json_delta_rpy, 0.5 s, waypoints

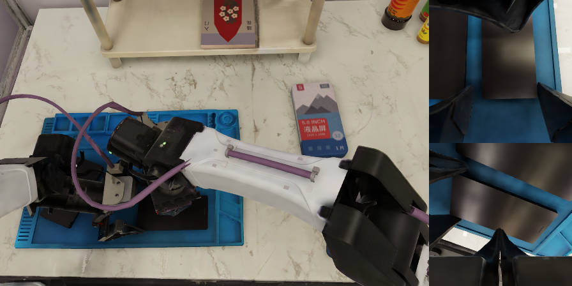R 192 122 49, 13 22 -97, 37 -92 -16, 0. L 195 190 22, 4 -83 -55, -100 -4 -2, 78. Camera 1 1 701, 45 6 -89, 3 -100 -5

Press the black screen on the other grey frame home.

{"right": {"position": {"x": 44.9, "y": -51.2, "z": 33.8}, "rotation": {"roll": 10.6, "pitch": 3.6, "yaw": -3.0}, "grip": 0.28}, "left": {"position": {"x": -3.6, "y": -0.3, "z": 1.1}, "rotation": {"roll": -0.1, "pitch": 0.4, "yaw": 0.0}, "grip": 0.93}}
